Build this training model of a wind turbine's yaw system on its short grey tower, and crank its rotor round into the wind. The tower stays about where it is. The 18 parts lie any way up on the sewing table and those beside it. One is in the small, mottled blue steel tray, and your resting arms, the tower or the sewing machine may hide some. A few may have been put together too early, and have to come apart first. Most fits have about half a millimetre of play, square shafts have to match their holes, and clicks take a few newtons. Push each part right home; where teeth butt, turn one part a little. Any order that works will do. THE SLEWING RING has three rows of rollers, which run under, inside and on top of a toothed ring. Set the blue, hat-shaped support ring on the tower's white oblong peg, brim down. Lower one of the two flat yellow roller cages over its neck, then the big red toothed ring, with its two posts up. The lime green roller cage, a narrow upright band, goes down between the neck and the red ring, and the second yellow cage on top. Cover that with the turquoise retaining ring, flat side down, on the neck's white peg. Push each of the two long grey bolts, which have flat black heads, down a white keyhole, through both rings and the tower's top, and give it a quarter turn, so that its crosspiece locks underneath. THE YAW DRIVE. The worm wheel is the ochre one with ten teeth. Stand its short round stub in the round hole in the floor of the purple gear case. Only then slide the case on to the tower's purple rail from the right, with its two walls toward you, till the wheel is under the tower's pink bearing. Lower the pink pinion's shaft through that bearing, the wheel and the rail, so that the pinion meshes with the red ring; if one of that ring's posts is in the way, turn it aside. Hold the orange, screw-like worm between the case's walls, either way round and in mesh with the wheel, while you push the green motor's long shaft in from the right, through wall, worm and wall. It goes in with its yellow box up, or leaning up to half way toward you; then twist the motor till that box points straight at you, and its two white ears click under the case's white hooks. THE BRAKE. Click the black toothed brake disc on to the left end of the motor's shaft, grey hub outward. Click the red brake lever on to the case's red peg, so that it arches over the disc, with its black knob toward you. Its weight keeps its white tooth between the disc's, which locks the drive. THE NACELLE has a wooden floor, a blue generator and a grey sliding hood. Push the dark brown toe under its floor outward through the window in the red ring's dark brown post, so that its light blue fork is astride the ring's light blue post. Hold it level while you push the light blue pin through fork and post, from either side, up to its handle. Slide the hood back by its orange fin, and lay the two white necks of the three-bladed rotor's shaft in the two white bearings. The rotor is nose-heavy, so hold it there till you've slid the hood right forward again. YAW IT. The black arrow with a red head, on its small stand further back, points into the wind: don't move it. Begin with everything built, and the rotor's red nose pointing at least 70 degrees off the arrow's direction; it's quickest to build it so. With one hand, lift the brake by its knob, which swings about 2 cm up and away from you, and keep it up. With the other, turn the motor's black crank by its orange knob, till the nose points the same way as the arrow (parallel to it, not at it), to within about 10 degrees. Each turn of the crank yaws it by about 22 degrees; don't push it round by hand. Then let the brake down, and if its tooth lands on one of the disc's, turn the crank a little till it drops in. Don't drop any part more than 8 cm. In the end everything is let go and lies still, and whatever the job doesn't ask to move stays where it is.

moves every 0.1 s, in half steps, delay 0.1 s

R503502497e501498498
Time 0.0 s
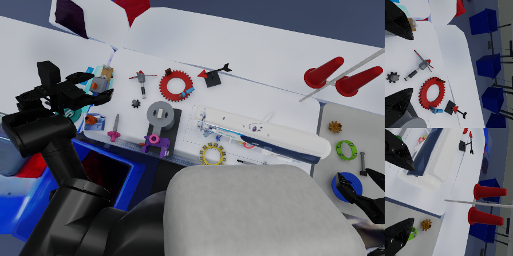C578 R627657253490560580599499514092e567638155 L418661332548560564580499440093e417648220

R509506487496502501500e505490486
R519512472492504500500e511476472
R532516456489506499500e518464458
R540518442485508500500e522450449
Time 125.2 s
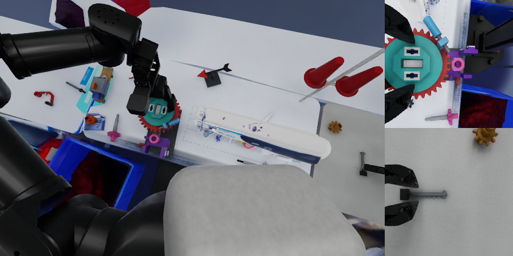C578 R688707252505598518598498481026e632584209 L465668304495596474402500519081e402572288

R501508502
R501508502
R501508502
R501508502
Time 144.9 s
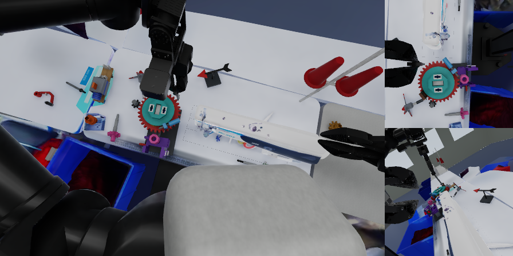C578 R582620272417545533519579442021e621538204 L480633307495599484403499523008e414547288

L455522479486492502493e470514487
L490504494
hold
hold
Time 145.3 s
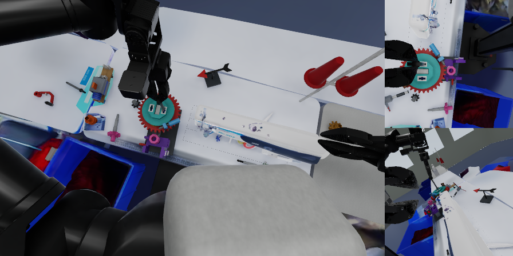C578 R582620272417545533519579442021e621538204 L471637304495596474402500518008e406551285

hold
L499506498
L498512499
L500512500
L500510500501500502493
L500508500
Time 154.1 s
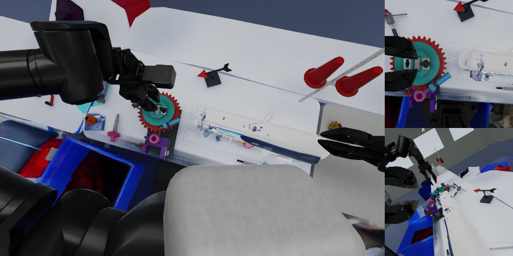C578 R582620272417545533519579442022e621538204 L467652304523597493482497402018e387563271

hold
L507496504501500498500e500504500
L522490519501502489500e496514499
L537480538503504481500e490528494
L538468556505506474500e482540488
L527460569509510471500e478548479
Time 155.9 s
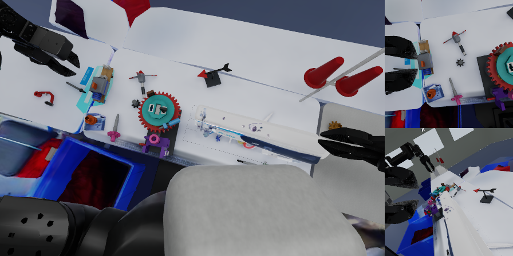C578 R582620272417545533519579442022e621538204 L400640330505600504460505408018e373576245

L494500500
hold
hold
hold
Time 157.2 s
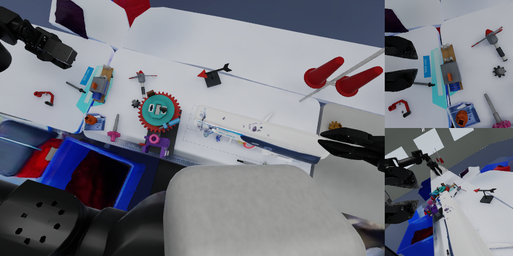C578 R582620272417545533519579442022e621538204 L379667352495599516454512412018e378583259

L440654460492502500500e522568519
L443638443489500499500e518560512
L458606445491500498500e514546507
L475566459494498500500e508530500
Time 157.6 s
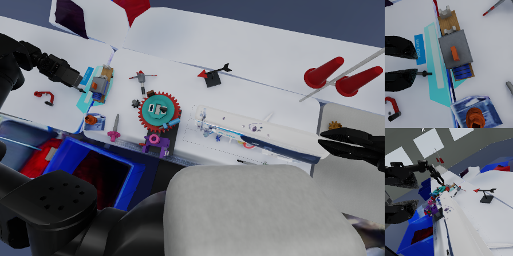C578 R582620272417545533519579442022e621538204 L368695345495599512451508413018e382595263

L490528480e504512499
L501506498
hold
hold
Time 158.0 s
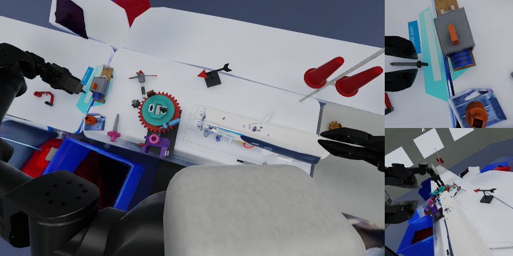C578 R582620272417545533519579442022e621538204 L366701341495599510452506413018e383598263

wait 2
L500518500500500500510
L499532502499500498510
L500536500498500499508
L499524502
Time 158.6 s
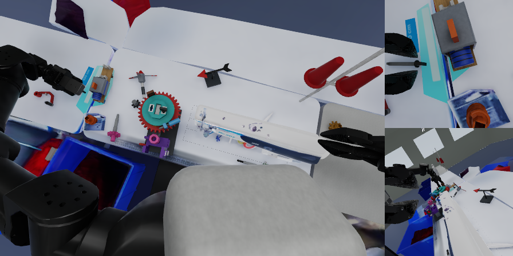C578 R582620272417545533519579442022e621538204 L365705341495599509452506413026e385601264

L501518504
L499516502
L501516502
L499512502
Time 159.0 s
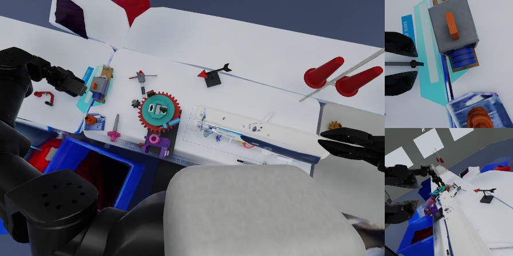C578 R582620272417545533519579442022e621538204 L365708342495599509452506412028e387604267

L501510502
L501508502
L500510500
L500510500
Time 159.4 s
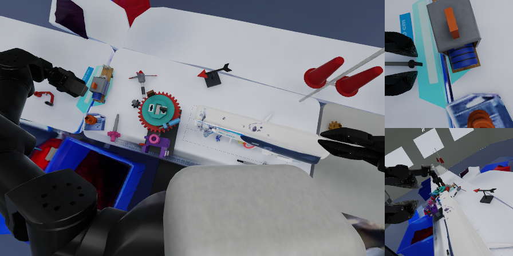C578 R582620272417545533519579442022e621538204 L365710342495599509452506412028e389605268

L500508500
L501502502499500498471
L500500500499500498471
L499500502500500500480
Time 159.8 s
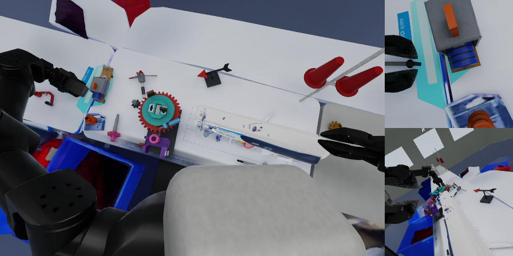C578 R582620272417545533519579442022e621538204 L365711342496600509452506412014e391606270

L500500500500500500493
L500500500500500500493
L500500500500500500493
hold
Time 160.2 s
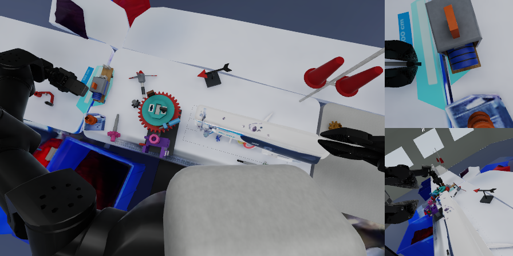C578 R582620272417545533519579442022e621538204 L365711342496600509452506412008e390606270

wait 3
L501494502502502499493e495496497
L502478508507508496493e485484491
L506454515514514490493e473468484
L509432512517520485493e464452474
L519414503520524480493e457438464
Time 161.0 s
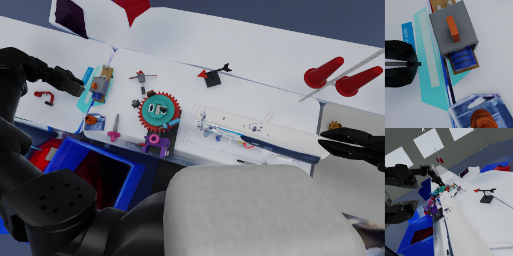C578 R582620272417545533519579442022e621538204 L367705345502599516446515417008e387601267

L531398484522524473493e450426451
L544386455520524468493e451416439
L555376425516524460493e454410429
L567368401513520455493e463408423
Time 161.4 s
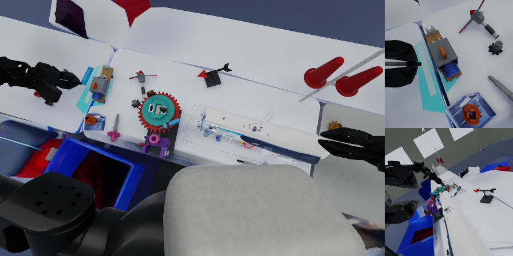C578 R582620272417545533519579442022e621538204 L376684340528592529439540431008e378586257

L572358390510512452493e471406415
L575350379508506446493e482406410
L575344377507498442493e492414407
L567344387506492445493e502420406
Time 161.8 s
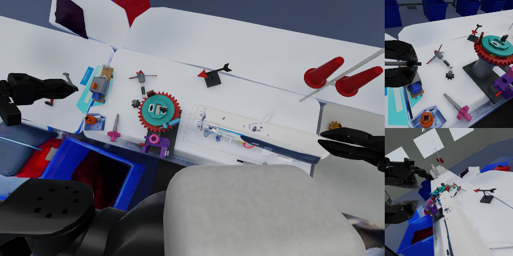C578 R582620272417545533519579442022e621538204 L393653319562571533455567441008e373569241

L561346401506488447493e509430411
L549358419506486451493e514442422
L535380437506486459493e516454436
L523410455504488470493e514468451
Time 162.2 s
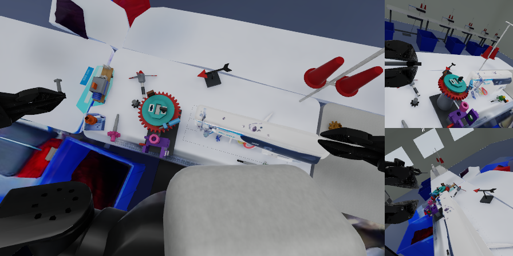C578 R582620272417545533519579442022e621538204 L404622301580542542488581443008e374556225

L514446474504492482493e509482471
L506478490502498491493e503494489
L503494497
hold
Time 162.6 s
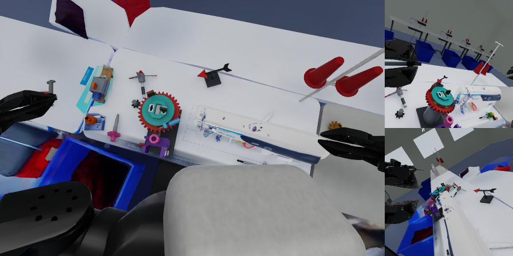C578 R582620272417545533519579442022e621538204 L407613297583531546500583444008e376552219

hold
hold
L507500504501498496493e500502500
L525502518503494487493e497510503
L551504536503490472493e491522513
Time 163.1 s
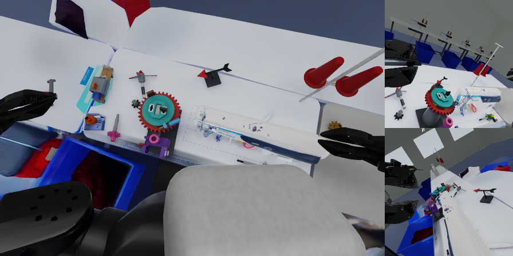C578 R582620272417545533519579442022e621538204 L408612298583529548503583445008e376553220

L575504550503486456493e485536523
L590504557502482444493e483548529
L596506559498476436493e484556533
L598510557493470434493e485560537
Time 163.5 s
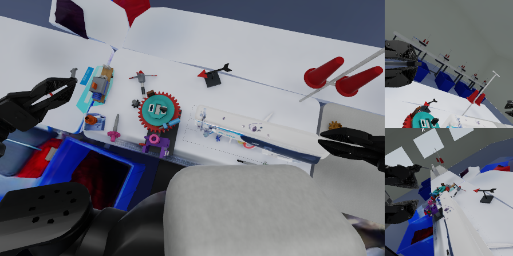C578 R582620272417545533519579442022e621538204 L422612310580501559536579450008e373560224

L596518549484466432493e489562542
L591528538476464432493e492564548
L586542521467464438493e496564549
L583554501461464448493e501560549
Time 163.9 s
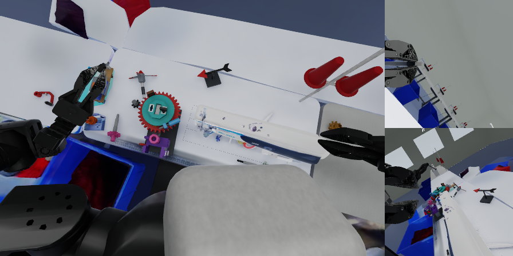C578 R582620272417545533519579442022e621538204 L438616321555476580579546460008e371572232

L578562481455466456493e505556548
L575564463453472465493e508552547
L570558450454478475493e509544543
L562550444458484482493e512536538
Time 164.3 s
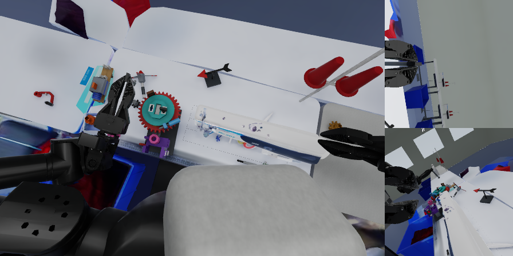C578 R582620272417545533519579442022e621538204 L451628318527492596596512474008e372583242

L549538443464490489493e511530532
L537526453474494495493e508520523
L521514472484496496493e506514513
L511504489493500498493e502506506
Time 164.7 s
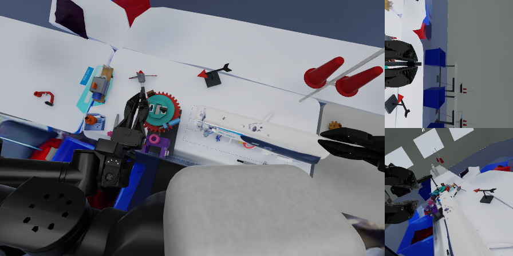C578 R582620272417545533519579442022e621538204 L459635309519511598598500481008e374588248

L503502495
hold
hold
hold
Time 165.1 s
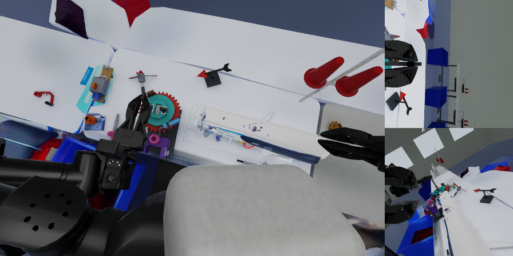C578 R582620272417545533519579442022e621538204 L460636308519513597598499481008e375588248

L501506498
L501510498502502501493
L501512498
L499512498
L499510498
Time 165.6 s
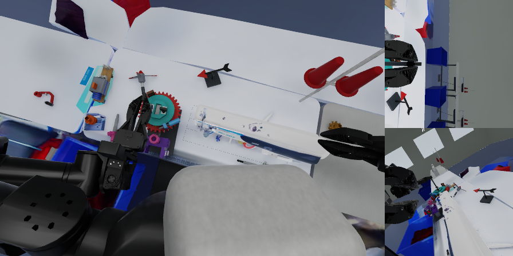C578 R582620272417545533519579442022e621538204 L460637307520512597598500480008e375589249

L499508498
L500508500
L500508500
L500510500
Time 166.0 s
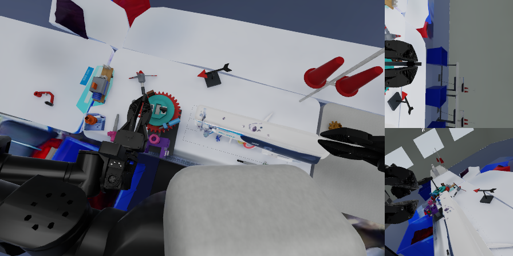C578 R582620272417545533519579442022e621538204 L460638307520512597598500480008e375590250

L499510498
L501510498
L499510498
L500506500
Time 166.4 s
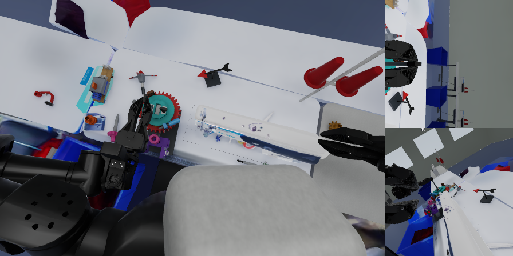C578 R582620272417545533519579442022e621538204 L460640307520512597598500480008e376592251

hold
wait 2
L500526500
L500548500
L501560498
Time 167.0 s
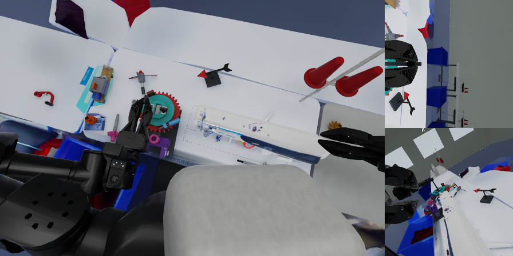C578 R582620272417545533519579442022e621538204 L460643307519512597598500480008e377594253

L501556498
L501538498
L501530498
L500528500
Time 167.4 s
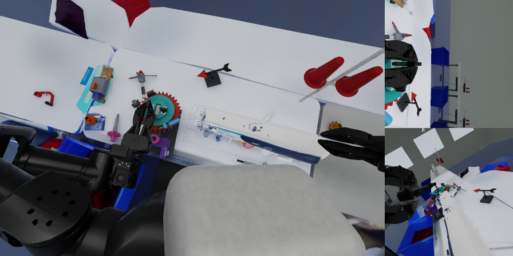C578 R582620272417545533519579442022e621538204 L460652307520512597598500480008e381600258

L500528500e504522493
L500520500e501518489
L500514500
L500512500
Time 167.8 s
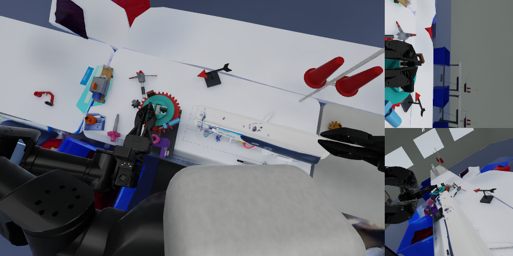C578 R582620272417545533519579442022e621538204 L460657307520512597598500480008e382603258

L500512500
L500510500
L501506502e496508486
L501506502e495510483
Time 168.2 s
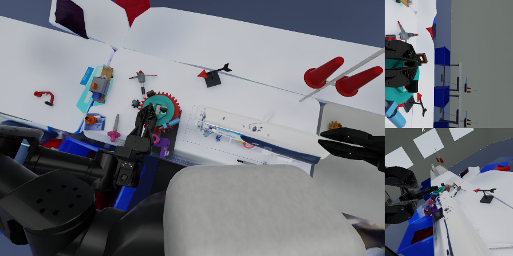C578 R582620272417545533519579442022e621538204 L460659307520512597598500480008e383605258

L500508500
L500508500
hold
hold
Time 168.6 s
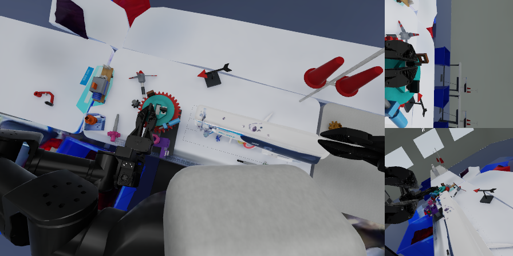C578 R582620272417545533519579442022e621538204 L460660307520512597598500480008e382606256

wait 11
L502502499501516502493
L502502499501532502493
L499502498501540502493
L499502498501540502493
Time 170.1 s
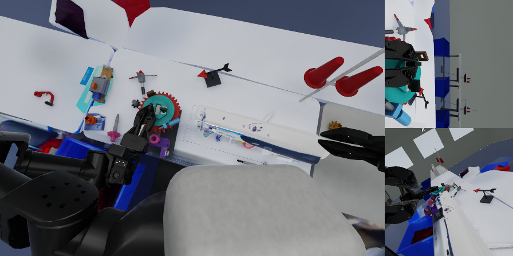C578 R582620272417545533519579442022e621538204 L460660307533512594594500466008e379601254

L499504498501540502493
L499504498501540502493
L499502498501540502493
L499502498501540502493
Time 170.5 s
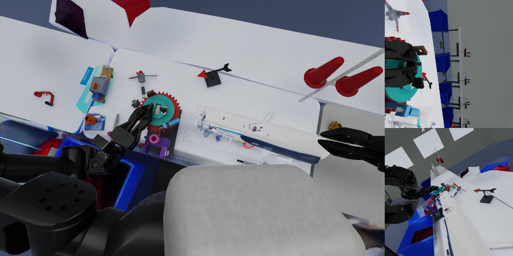C578 R582620272417545533519579442022e621538204 L460660307559512580581500441008e376592250

L499502498501540502493
L499502498501540502493
L499502498502540501493
L499502498502540501493
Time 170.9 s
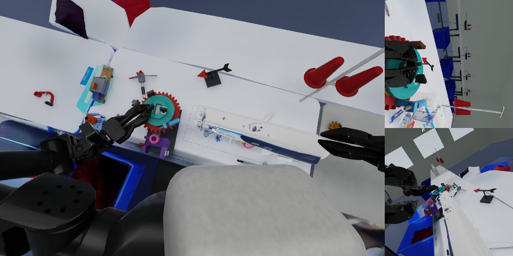C578 R582620272417545533519579442022e621538204 L461660306579512560561500420008e374588248

L499502498501538502493
L499502498501538502493
L499502498502540499493
L500502500502540499493
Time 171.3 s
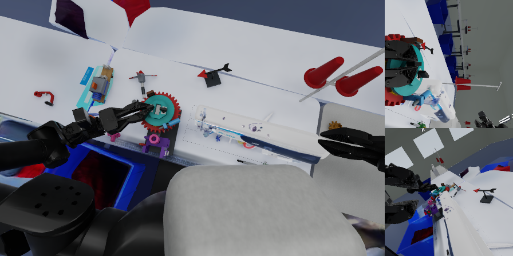C578 R582620272417545533519579442022e621538204 L460660306593512536536500407008e375589250

L502504499502540501493
L502502499501540502493
L500502500501540502493
L500502500502540501493
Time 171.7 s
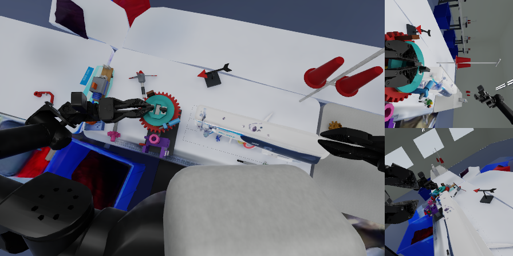C578 R582620272417545533519579442022e621538204 L460660305599511508508500400008e378593255

L500502500502540499493
L500504500500540500493
L500504500501522502514
L501504502501506502512
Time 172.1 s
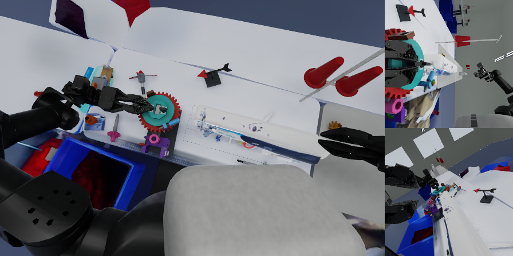C578 R582620272417545533519579442022e621538204 L460660305598511482482500402008e382598262

L500502500500500500510
hold
hold
hold
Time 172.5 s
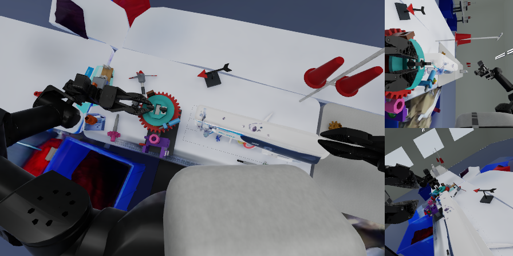C578 R582620272417545533519579442022e621538204 L460660305597511481480501402018e383599263

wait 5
R508512506500500494500e499500504
R528546521498496478500e498500523
R553584544495492458500e496502549
R576610567495490443500e493506568
R588618580494490439500e490514579
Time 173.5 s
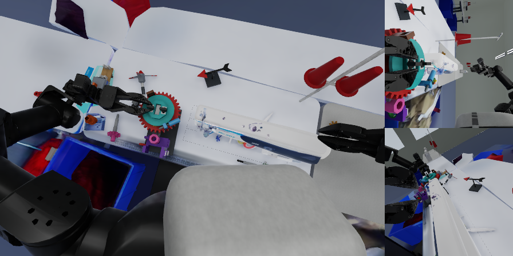C578 R590633278428563529538571441022e621539210 L460660305597511481480501402018e383599263

R589612586494492439500e489522582
R578596585494494448500e489526575
R556570572496496462500e491526560
R533544547498498476500e494520539
